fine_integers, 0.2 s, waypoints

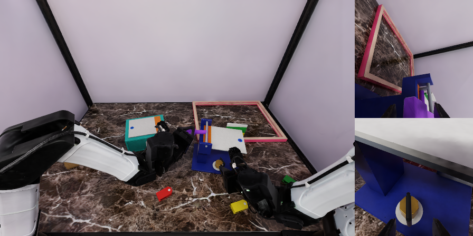R 235 -183 55, 87 26 -42, 29 -96 2, 40. L 321 -43 157, 83 -55 -12, -5 -28 96, 42. Camera -89 1 581, 76 1 -65, 0 -100 -1
23460,-18318,5540,-24986,-3807,-16099,4041,32087,-4267,15705,16621,6306,9192,4153

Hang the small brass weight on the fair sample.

23878,-17650,5624,-24702,-3956,-15941,3978,31891,-4360,15563,16615,6278,9110,4170
